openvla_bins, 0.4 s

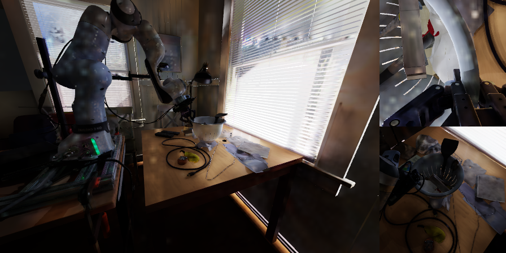R 22 -21 911, 51 82 28, -86 51 8, 15. Camera 387, 0 -96 -28

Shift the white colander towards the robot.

106 131 128 128 128 128 1
